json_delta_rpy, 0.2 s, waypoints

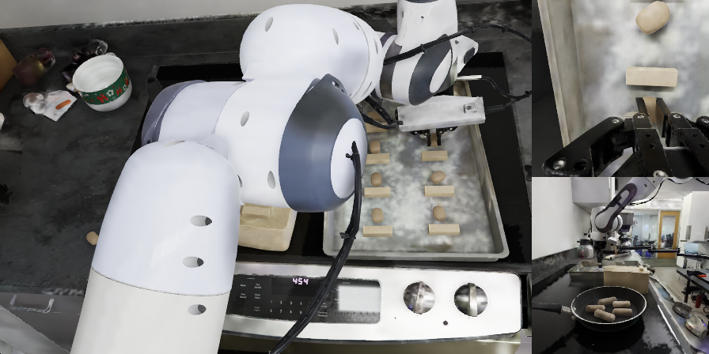R 686 -294 25, 1 -11 -99, -5 99 -11, 14. Camera -4 -208 872, 56 22 -80, 14 -98 -17

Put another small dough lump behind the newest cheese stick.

{"arm": {"position": {"x": -1.5, "y": 1.6, "z": 3.6}, "rotation": {"roll": 0.2, "pitch": 0.7, "yaw": 0.1}, "grip": 0.00}}
